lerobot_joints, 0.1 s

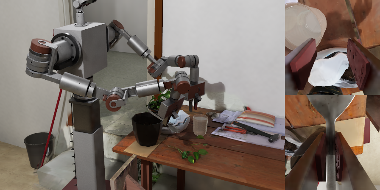R joints 160 -106 -97 -32 19 115 43, 507 -46 193, -30 19 -93, -35 -93 -8, 9. L joints -139 -90 141 -71 -37 103 -19, 600 221 181, 2 0 -100, -50 -86 -1, 34. Camera 944 -1614 940, -32 88 -34, 94 34 0
{"right_j1.pos": 159.8, "right_j2.pos": -106.1, "right_j3.pos": -97.0, "right_j4.pos": -32.2, "right_j5.pos": 18.6, "right_j6.pos": 115.3, "right_j7.pos": 43.3, "right_grip.pos": 11, "left_j1.pos": -139.1, "left_j2.pos": -89.7, "left_j3.pos": 141.2, "left_j4.pos": -70.6, "left_j5.pos": -36.8, "left_j6.pos": 102.6, "left_j7.pos": -18.6, "left_grip.pos": 41}

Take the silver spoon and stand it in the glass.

{"right_j1.pos": 160.1, "right_j2.pos": -105.5, "right_j3.pos": -93.0, "right_j4.pos": -31.0, "right_j5.pos": 19.6, "right_j6.pos": 114.5, "right_j7.pos": 50.5, "right_grip.pos": 0, "left_j1.pos": -139.1, "left_j2.pos": -89.9, "left_j3.pos": 141.1, "left_j4.pos": -69.9, "left_j5.pos": -36.8, "left_j6.pos": 102.3, "left_j7.pos": -18.6, "left_grip.pos": 41}
